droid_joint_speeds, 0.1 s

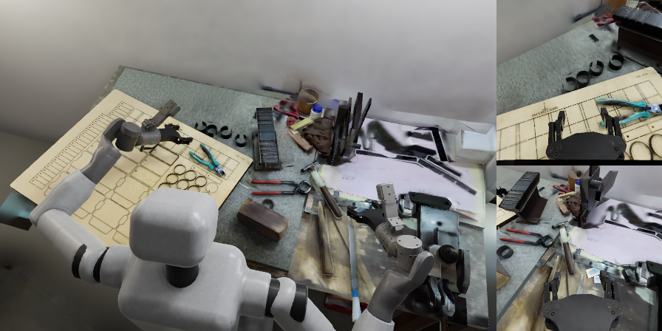R joints -26 42 58 -118 15 56 69, 365 -429 147, 75 32 -57, 39 -92 0, 72. L joints -47 54 40 -99 -63 55 -6, 565 207 95, 64 -42 -64, -56 -83 -2, 67. Camera -220 -187 1194, 53 10 -84, 20 -98 0

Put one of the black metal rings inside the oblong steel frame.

[0.00, 0.00, 0.00, 0.00, 0.00, 0.00, 0.00, 0.00, -0.48, -0.44, 0.49, 0.53, 0.48, -0.05, -0.53, 0.09]
